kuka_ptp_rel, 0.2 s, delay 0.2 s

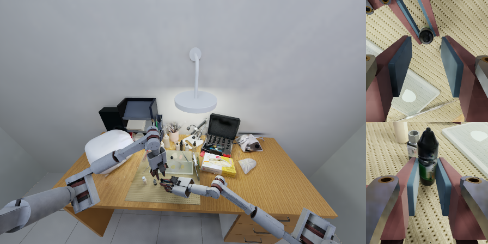R joints 128 -78 -146 -88 47 39 -12, 501 117 41, 42 78 -47, 88 -47 1, 15. L joints -131 -86 154 -103 -42 114 67, 508 127 100, 1 1 -100, -60 80 0, 28. Torso joints 515. Base. Camera 110 0 734, 82 0 -57, -1 -100 -1

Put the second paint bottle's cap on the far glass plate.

R: PTP_REL {A1 -0.53, A2 -0.02, A3 0.28, A4 0.61, A5 0.57, A6 -0.35, A7 -0.93}
R: GRIP(9.1)
L: PTP_REL {A1 1.18, A2 -0.73, A3 -1.27, A4 0.14, A5 2.18, A6 1.10, A7 1.53}
L: GRIP(28.6)
